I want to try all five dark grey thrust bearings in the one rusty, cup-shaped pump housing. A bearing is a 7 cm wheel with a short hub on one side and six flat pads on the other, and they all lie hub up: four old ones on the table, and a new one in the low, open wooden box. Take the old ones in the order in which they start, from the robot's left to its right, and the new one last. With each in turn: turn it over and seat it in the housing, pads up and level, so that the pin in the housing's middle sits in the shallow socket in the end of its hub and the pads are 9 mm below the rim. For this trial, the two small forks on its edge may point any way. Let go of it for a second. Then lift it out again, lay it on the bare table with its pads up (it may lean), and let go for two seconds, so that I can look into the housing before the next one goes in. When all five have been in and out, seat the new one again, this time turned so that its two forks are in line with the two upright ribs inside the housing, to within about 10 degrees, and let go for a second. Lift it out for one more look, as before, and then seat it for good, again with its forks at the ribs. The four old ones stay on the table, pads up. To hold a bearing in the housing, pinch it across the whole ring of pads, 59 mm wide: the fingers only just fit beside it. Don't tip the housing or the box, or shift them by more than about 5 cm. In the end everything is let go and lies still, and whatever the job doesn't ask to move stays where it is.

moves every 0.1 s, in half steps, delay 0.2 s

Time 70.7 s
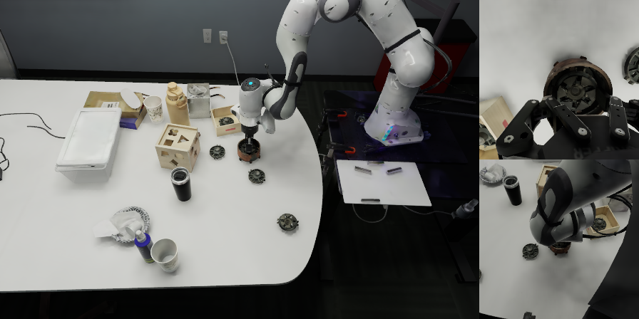C551 R511776491500600500496500400063e575619508

R502500500500500500507
R502500500500500500507
R502500500500500500507
R502500500500500500507
R502500500500500500507
R502498500500500500507
R502498500500500500507
R502500500500500500507
R502500500500500500496
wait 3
R504500500500500498460
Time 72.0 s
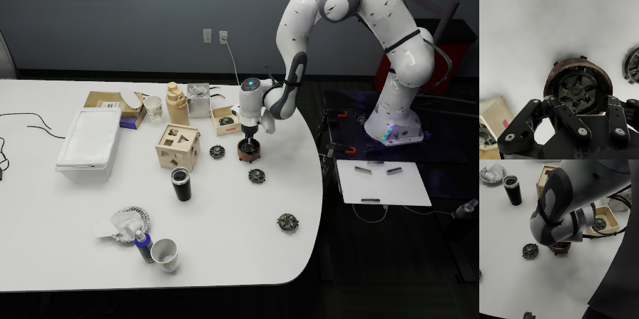C551 R511776491500600500496500400059e575619508

R504500500500500498460
R504500500500500498460
R504500500
R504500500
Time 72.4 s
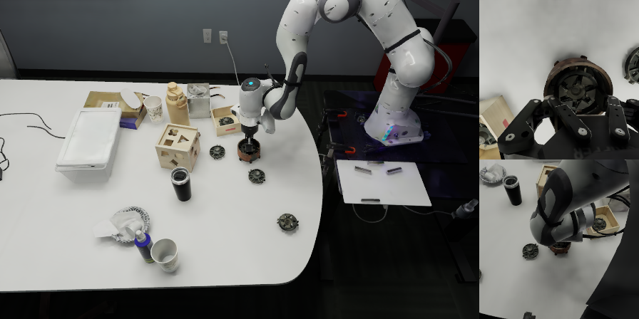C551 R511776491500600500496500400059e575618508

R504500500
R504500500
R504500500
R504500500
R504500500
R504500500
R508484499
R512466499
R520420500
R528376499
R582390504498502500490
R630420511
R663480514500502502490
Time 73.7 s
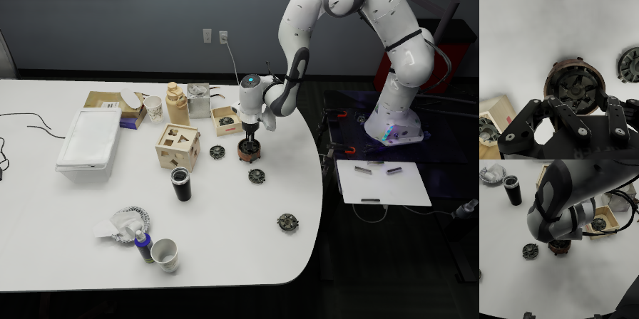C551 R512769490501600500495501400059e578614508

R668526509497504506490
R628554503497504508490
R587566495497504508490
R535556487497502508490
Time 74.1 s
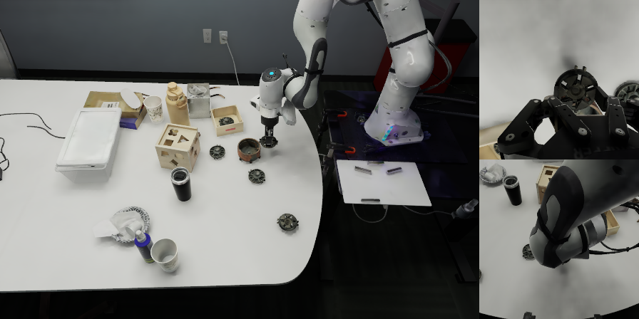C551 R538769494504600501493501400059e583605505

R504548484497500508490
R485532484497498508490
R477518490497498508490
R472508495497498510490
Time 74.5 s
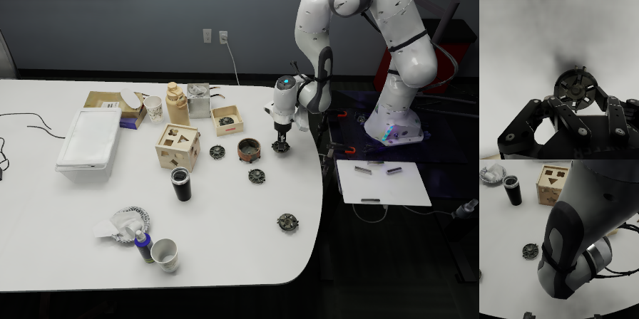C551 R546776493504600501492502400059e580609501

R472502495497498510490
R474506495497498508490
R477514492497498508490
R481518492497500506490
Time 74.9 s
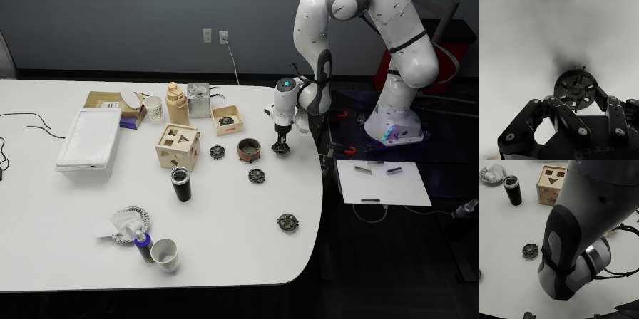C551 R546777493503600501492502400059e578610500

R485520492497500506490
R484516494
R484510494
R484506496
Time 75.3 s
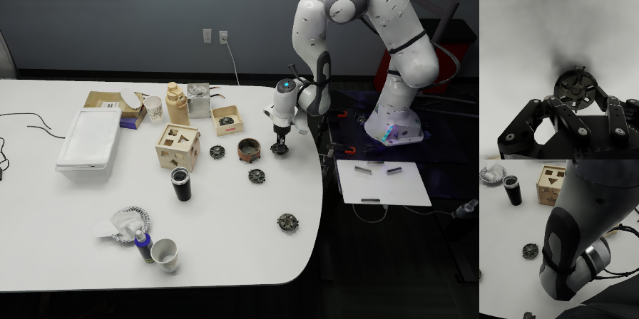C551 R545779493502600501492501400059e577612499

R484502494
R486502495
R486502495
R490502497
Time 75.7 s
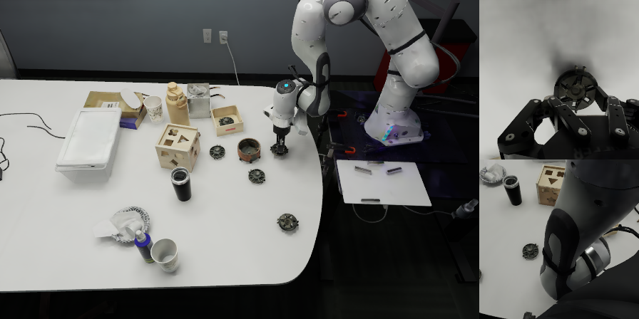C551 R544779493501600501492501400059e576613498

R492502497
R496502498
hold
hold
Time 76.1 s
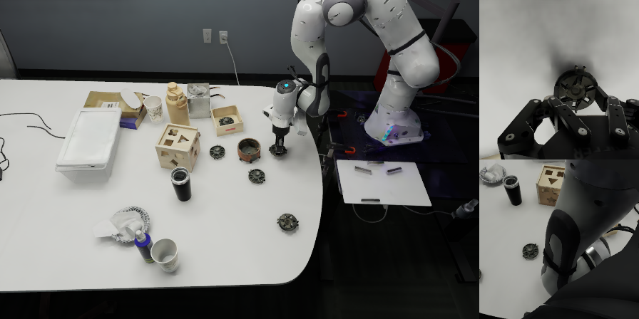C551 R543780492500600500492500400059e576613498

hold
hold
R502498502500500500518
R500498502500500500518
R500498500500500500518
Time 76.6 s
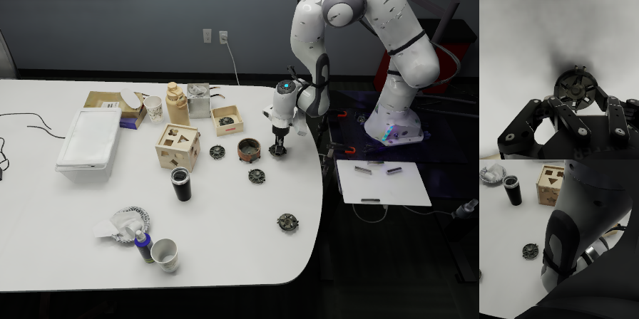C551 R543780492500600500492500400059e576613498

R502498500500500500512
hold
hold
hold
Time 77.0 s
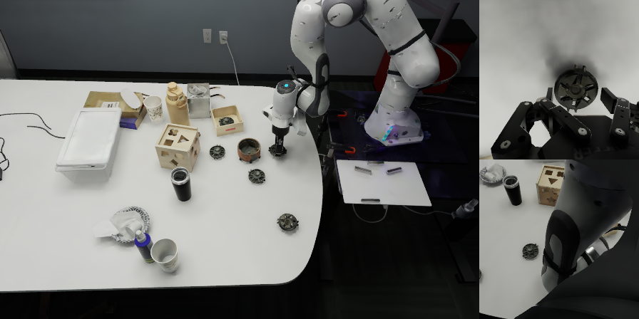C551 R543780492499600500492500400076e576613498

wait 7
R502482498502496498511
R498466496504494500511
R490444479516474502509
R484426462530454501500
